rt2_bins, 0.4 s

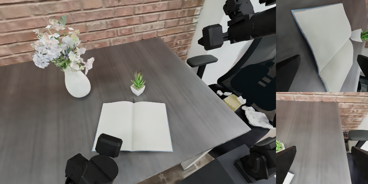R 354 -310 297, 78 1 -62, 1 -100 0, 86. L 206 108 69, 71 -37 -61, 42 -47 78, 86. Camera 44 81 520, 61 -25 -75, -37 -93 1

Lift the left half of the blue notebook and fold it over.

0 128 128 128 128 128 128 0 139 130 116 107 140 155 0
